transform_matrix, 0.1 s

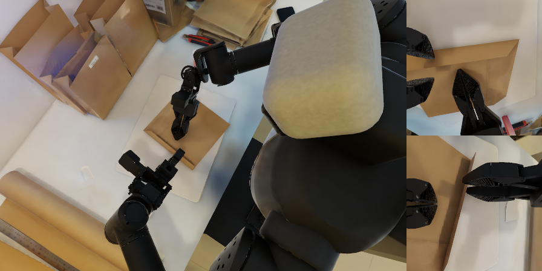R 363 27 16, -12 71 -69, 98 18 1, 0. L 319 81 42, 12 -68 -73, -25 -73 64, 30. Camera 137 197 949, 15 -24 -96, -84 -54 0
right matrix: -0.135 0.983 -0.123 0.363 0.680 0.182 0.710 0.027 0.721 0.012 -0.693 0.016; gripper: 0.000
left matrix: 0.960 -0.251 0.123 0.319 -0.104 -0.729 -0.677 0.081 0.259 0.637 -0.726 0.042; gripper: 0.030

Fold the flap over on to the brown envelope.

right matrix: -0.122 0.985 -0.124 0.360 0.697 0.174 0.696 0.022 0.707 -0.002 -0.708 0.007
left matrix: 0.959 -0.254 0.130 0.320 -0.101 -0.729 -0.677 0.068 0.267 0.636 -0.724 0.037
